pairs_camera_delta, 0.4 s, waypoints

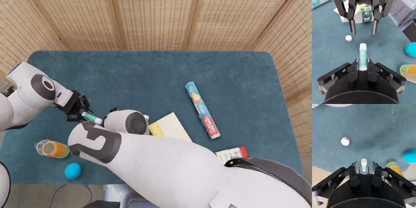R -224 82 775, -52 8 85, -42 85 -33, 51. L -313 54 823, 45 51 73, -42 84 -33, 23. Camera 857, 0 -36 -93

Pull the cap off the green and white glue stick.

R: position x=-27 y=+1 z=+43 rotation rx=+0.1 ry=+0.1 rz=+0.2 grip=+1 | L: position x=+1 y=+3 z=+0 rotation rx=-0.3 ry=+0.0 rz=+0.0 grip=-23
